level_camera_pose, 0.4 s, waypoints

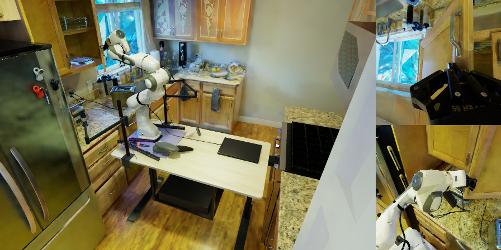R -712 403 1984, -63 44 64, -70 2 -71, 0. Camera 1090, 0 50 86, 100 0 0
R322601746437544564430502429000

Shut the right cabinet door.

R307599743438550561429500429000
